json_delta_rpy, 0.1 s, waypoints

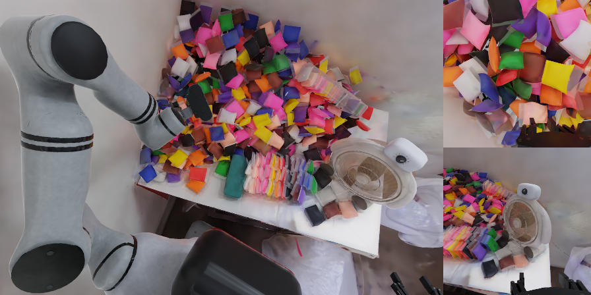R 230 -430 208, 75 28 -60, 37 -93 3, 64. L 387 344 157, 46 35 -82, -48 -68 -56, 27. Camera 130 37 796, 31 17 -94, 47 -88 -1

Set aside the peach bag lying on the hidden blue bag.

{"left": {"position": {"x": 5.7, "y": 2.7, "z": -5.3}, "rotation": {"roll": -0.2, "pitch": -0.4, "yaw": 0.2}, "grip": 1.00}}
